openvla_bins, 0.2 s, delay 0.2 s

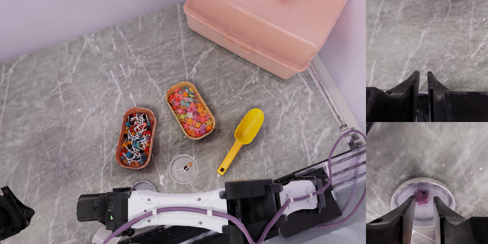R -134 235 691, -12 46 88, -88 -46 11, 25. L -379 218 569, -14 -11 98, 92 -39 8, 13. Camera 752, -1 -24 -97

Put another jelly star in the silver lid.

138 112 125 126 131 132 75 128 128 128 128 128 128 36
